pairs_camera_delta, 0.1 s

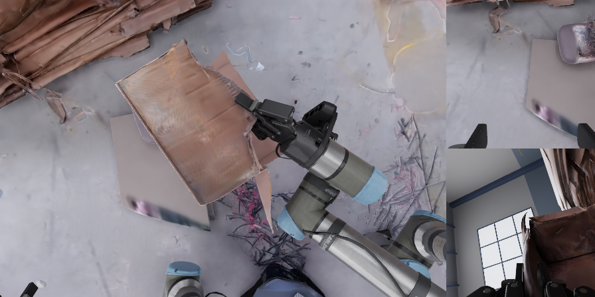R 34 -88 530, -83 -55 -8, -25 25 94, 16. L -455 310 612, -2 -44 90, 95 -28 -12, 88. Camera 1110, -10 1 -100

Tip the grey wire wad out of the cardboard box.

R: position x=-3 y=-4 z=+29 rotation rx=+3.6 ry=+4.9 rz=+1.3 grip=-16 | L: position x=+0 y=+0 z=+0
